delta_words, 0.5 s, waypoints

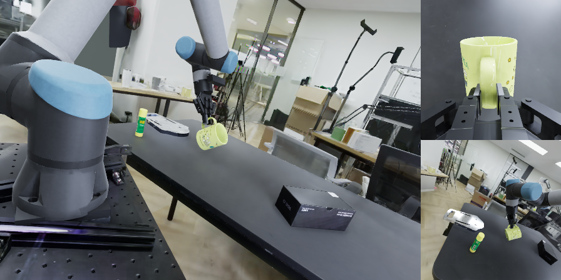R 49 222 937, 36 85 -39, -61 -10 -78, 16. Camera 349, 9 30 95, 96 -27 0

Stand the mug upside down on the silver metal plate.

R left 13 up 34 away 41 tipaway 21 tipleft 31 close 16
